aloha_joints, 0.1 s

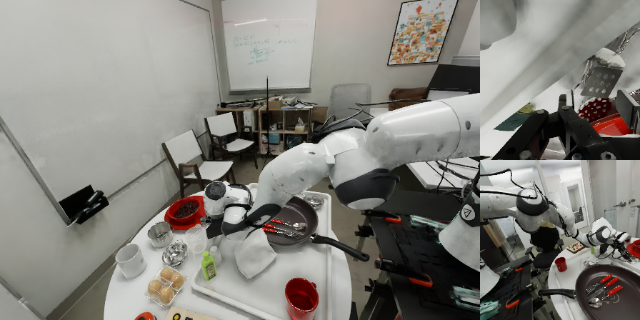R joints 9 98 -33 -45 8 156 65, 791 -142 22, 31 -40 -86, 80 60 1, 49. Camera 418 462 681, 30 -84 -45, -95 -30 -9
[0.164, 1.703, -0.567, -0.791, 0.135, 2.723, 1.135, 0.55]

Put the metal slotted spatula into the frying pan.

[0.146, 1.751, -0.575, -0.725, 0.130, 2.719, 1.170, 0.54]
